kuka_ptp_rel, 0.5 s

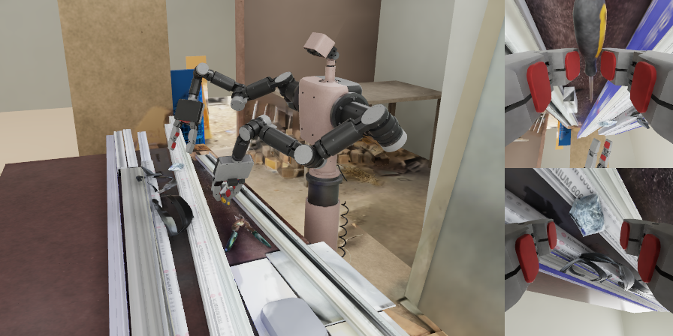R joints -31 52 -101 59 55 -98 -48, 531 -567 144, 35 31 -88, -66 75 0, 94. L joints -137 -116 142 -58 -37 74 -152, 443 -91 62, 7 -55 -83, 100 2 7, 26. Camera 946 1678 866, -32 -88 -34, -94 34 0

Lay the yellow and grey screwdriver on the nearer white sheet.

R: GRIP(94.3)
L: PTP_REL {A1 1.68, A2 1.75, A3 0.03, A4 -2.08, A5 -0.01, A6 0.16, A7 1.21}
L: GRIP(25.7)
